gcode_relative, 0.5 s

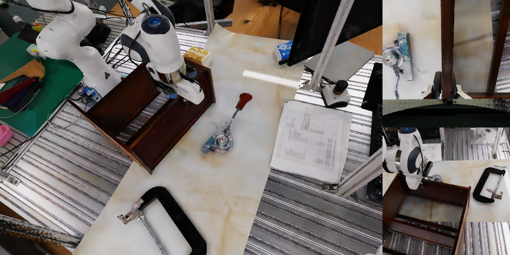R 494 -47 157, 0 1 -100, -97 24 0, 12. Camera 857 -437 795, -38 40 -84, 88 44 -19

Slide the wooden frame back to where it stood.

G91 G1 X0.2 Y0.4 Z-0.2 A0.0 B0.0 C0.2 S0.0
